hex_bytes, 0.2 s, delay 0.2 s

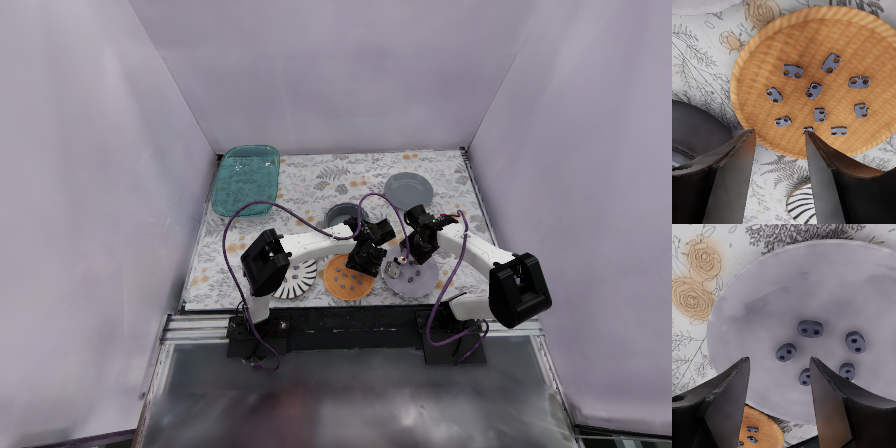R 237 888 402, 7 97 24, 63 15 -76, 46. L 56 861 361, 19 98 2, -40 10 -91, 39. Camera 941, -2 86 51, 100 2 0

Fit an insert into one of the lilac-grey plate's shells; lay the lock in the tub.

7FD80C8187CB7F87EC80B8367EA85B7E17C488392C
